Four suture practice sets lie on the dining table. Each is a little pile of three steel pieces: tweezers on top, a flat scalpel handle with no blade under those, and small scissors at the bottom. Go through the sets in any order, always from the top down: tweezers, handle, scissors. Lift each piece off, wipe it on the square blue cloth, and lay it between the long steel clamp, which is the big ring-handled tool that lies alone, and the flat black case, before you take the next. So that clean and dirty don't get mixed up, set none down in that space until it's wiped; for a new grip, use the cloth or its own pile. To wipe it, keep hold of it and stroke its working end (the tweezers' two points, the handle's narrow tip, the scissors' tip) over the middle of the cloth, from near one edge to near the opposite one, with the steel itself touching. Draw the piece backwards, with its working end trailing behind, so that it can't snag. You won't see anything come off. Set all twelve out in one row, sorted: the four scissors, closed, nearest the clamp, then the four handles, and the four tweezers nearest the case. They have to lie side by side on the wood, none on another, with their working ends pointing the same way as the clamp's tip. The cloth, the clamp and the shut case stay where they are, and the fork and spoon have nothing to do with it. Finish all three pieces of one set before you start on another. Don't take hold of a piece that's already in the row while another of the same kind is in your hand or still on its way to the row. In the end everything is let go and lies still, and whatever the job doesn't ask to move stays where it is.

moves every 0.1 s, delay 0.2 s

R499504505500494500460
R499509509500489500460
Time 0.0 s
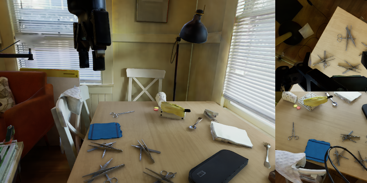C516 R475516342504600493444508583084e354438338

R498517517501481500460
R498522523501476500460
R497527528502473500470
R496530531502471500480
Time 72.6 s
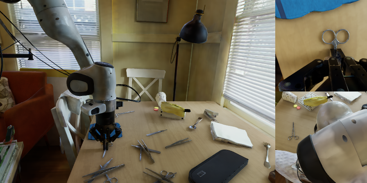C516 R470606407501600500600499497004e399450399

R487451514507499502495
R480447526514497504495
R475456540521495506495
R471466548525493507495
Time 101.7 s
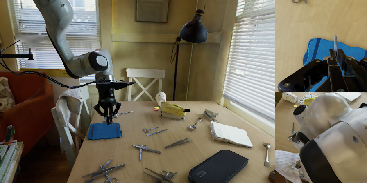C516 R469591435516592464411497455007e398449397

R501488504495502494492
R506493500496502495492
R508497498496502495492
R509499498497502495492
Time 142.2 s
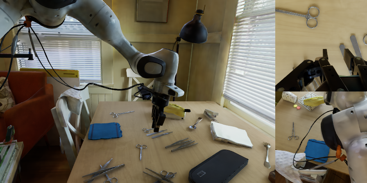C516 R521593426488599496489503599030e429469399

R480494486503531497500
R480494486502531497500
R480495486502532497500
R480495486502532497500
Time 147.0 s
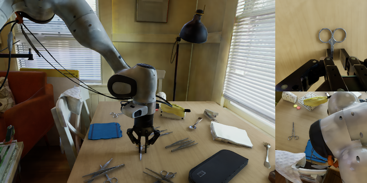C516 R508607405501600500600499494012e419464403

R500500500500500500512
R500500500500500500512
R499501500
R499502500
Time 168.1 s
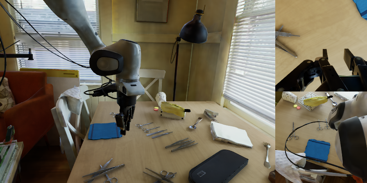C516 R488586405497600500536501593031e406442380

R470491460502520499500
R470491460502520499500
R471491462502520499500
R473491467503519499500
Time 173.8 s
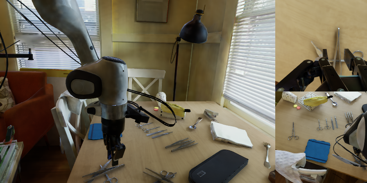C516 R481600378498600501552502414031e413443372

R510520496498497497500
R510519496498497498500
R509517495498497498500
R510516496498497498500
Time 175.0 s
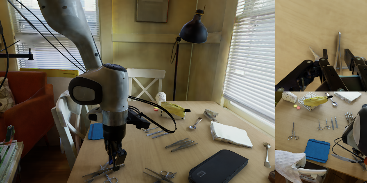C516 R482605378498600501552502415031e418446375

R505508497
R504505498
R500500500500500500500
R500500500
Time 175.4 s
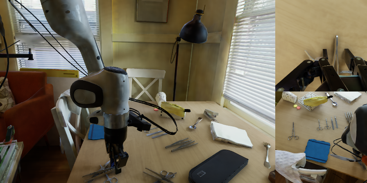C516 R484607378500600500553500415031e420448377

hold
hold
R499500500500500500469
R499500500500500500469
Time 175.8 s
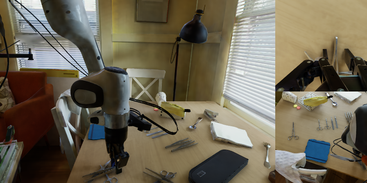C516 R484607378500600500553500415031e420448377

R498500500500500501472
R496498500500500501482
R496498500500500501492
R496498500500500501492
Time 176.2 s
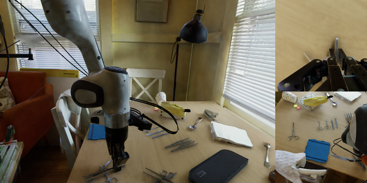C516 R485607378501600500553500415008e420448377

R495498500500500501492
R496498500
R496498500
R496498500
R495498500
R496490500
R496482500
R497470501
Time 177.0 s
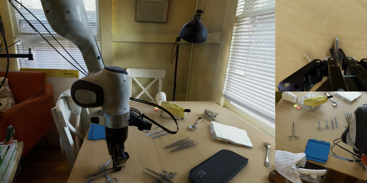C516 R485607378500600500554500416007e420448377

R497460503
R494451513503496498493
R491447522505491497493
R485456536507485495493
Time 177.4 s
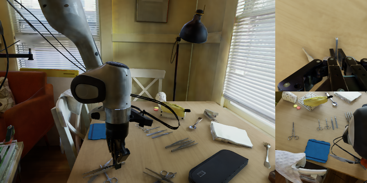C516 R485602376500600497555498417007e416445376

R481467545509482495493
R482479538508485496493
R485487539507483495493
R488491541507483493493
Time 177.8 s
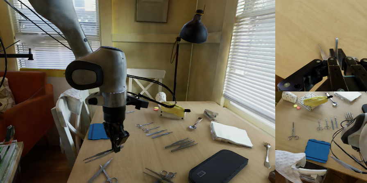C516 R482591385503600502566500425007e407439370

R491493541507484493493
R490493544507483493493
R490493546508482493493
R492493542507483493493
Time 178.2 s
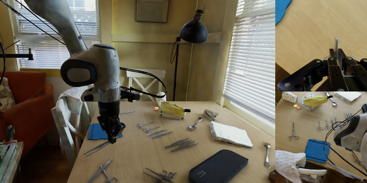C516 R477590397505600508577501437007e404438369

R492493543508482493493
R493494543508482494493
R495494540507483494493
R497494542507483494493
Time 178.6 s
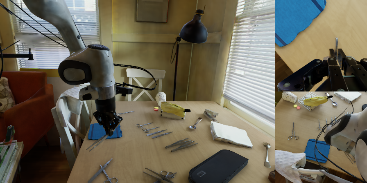C516 R473590410507598516588502452007e402438372

R499495543507483494493
R501497540507484495493
R501499541507484496493
R500501543507483496493
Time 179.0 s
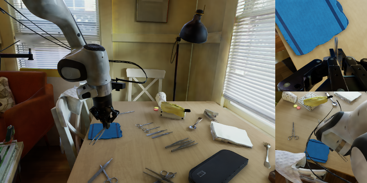C516 R468588423506597525595502469007e401438374

R499501541507484497493
R497501544507483498493
R496501547508482499493
R497501544507484500493
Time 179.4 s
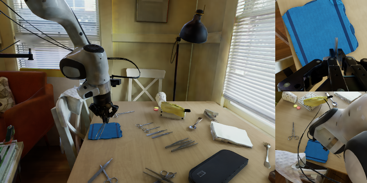C516 R465588434505595532599500486007e401439377

R497500545508483500493
R498499543508483500493
R499499538508485500493
R500499534508485501493
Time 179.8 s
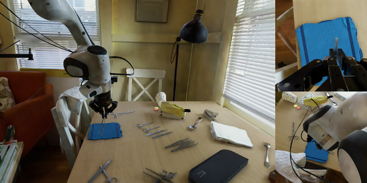C516 R461587447498593538600500504007e403441380

R501499529507486501493
R502499524506489501493
R504505516504493501493
R505509510503497501493
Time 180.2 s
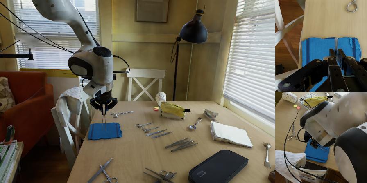C516 R458586456491590543598500520007e404442382

R505512506
R506513505
R506511505
R506510505
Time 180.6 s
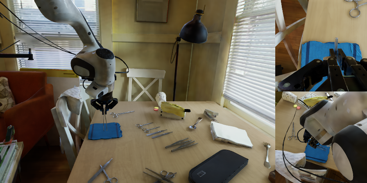C516 R458588458489589544597500524007e406444384

R506510505
R506508505
R506506505
R507504505
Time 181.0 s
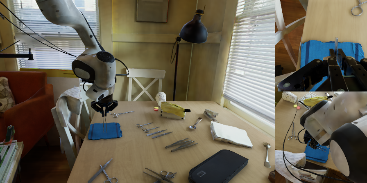C516 R458591458488589544597501525007e407445385

R507503505
R507502505
R506502503
R504502502
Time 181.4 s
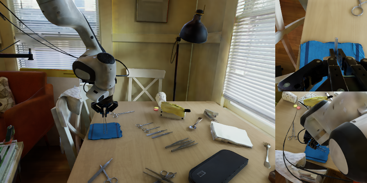C516 R458592458488589544597501524007e408446386

R502501501
hold
hold
hold
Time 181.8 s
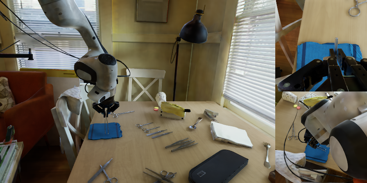C516 R460592459488588545597501524007e409446386

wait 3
R500501498
R500503498
R500504498501500500493
R500505498
R500506498
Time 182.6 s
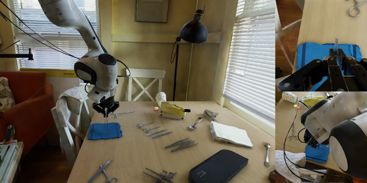C516 R460592459488588546597501524007e409446386

R500506498501499500493
R500506499
R500506500502500500493
R500505500
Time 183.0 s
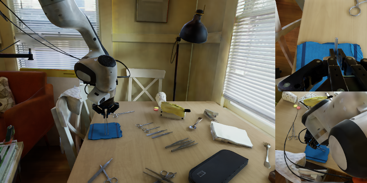C516 R459593459488588546597500524007e410447387

R500500500500500500493
hold
hold
hold
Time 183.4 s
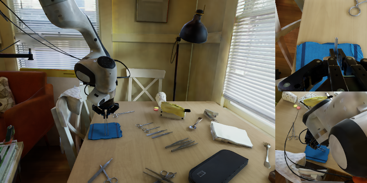C516 R460594459489587548597500523007e410447387

R499502501
R498504501
R497505502
R496506502
R496506503500500500493
R500500500
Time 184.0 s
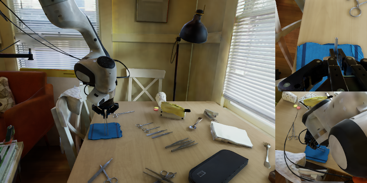C516 R459594459489587548597500524007e410447387

R500500500
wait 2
R500502504
R499505508
R497506515
R495508521
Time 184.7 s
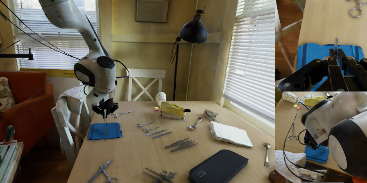C516 R459594460489587548597500524007e410447387

R493508525
R492508527
R491508528
R491507528
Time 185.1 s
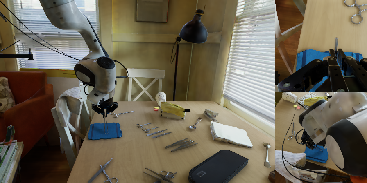C516 R457594465488587548597499525007e411448389

R491507528
R492506527
R491506527
R491506527
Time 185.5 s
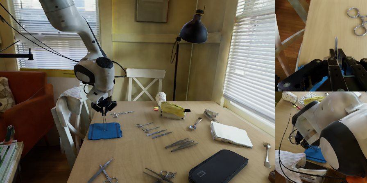C516 R455595472488587548597499526007e411450393

R490506527500502500493
R490507527
R489507527
R489507527
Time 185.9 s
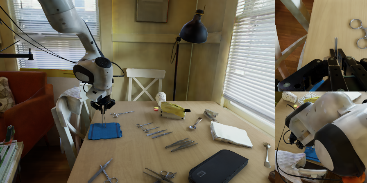C516 R452596479488587548597499526007e410452396

R490507524
R491507521
R492491518
R492475517500502501493
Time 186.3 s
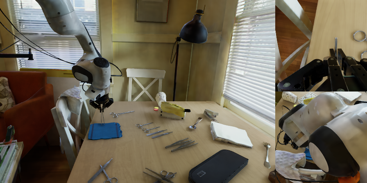C516 R448596486488587549597499526007e409454399

R502474506499496500493
R511475493498490500493
R522482478496485500493
R529489467495482501493
